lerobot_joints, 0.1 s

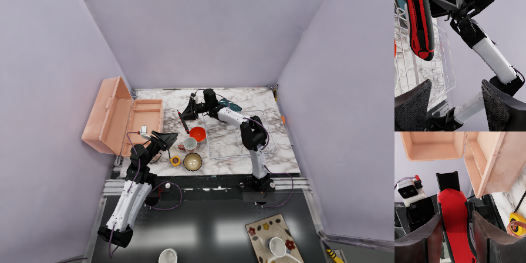R joints 34 123 95 8 -60 66, 349 124 211, -9 98 -17, 10 -16 -98, 33. L joints -17 16 20 -4 20 -77, 196 159 259, 82 -58 0, -14 -19 97, 63. Camera -167 41 950, 49 0 -87, -1 -100 0
{"right_j1.pos": 33.7, "right_j2.pos": 123.4, "right_j3.pos": 95.2, "right_j4.pos": 7.5, "right_j5.pos": -59.6, "right_j6.pos": 65.9, "right_grip.pos": 37, "left_j1.pos": -16.5, "left_j2.pos": 16.0, "left_j3.pos": 20.4, "left_j4.pos": -3.5, "left_j5.pos": 20.4, "left_j6.pos": -76.5, "left_grip.pos": 70}

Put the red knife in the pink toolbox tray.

{"right_j1.pos": 35.6, "right_j2.pos": 123.3, "right_j3.pos": 100.5, "right_j4.pos": 10.1, "right_j5.pos": -64.9, "right_j6.pos": 71.2, "right_grip.pos": 0, "left_j1.pos": -16.5, "left_j2.pos": 16.0, "left_j3.pos": 20.4, "left_j4.pos": -3.5, "left_j5.pos": 20.3, "left_j6.pos": -76.5, "left_grip.pos": 70}
